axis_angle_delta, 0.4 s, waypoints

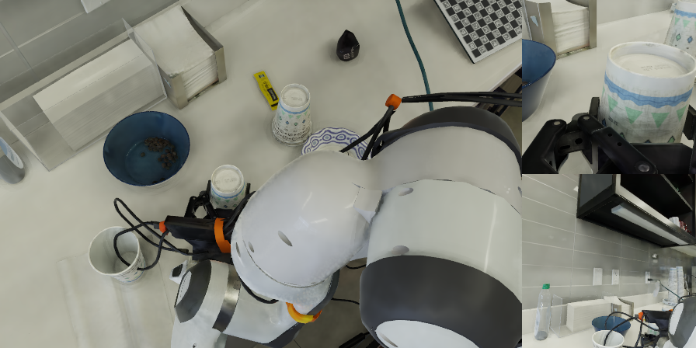R 502 34 58, 68 -70 -22, -71 -70 4, 73. Camera 165 233 882, 34 -29 -89, -64 -77 0

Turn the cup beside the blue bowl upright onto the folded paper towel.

position: 0.6 0.4 -0.9; rotation: 0.53 -0.73 0.44 2.2; gripper: 7.3
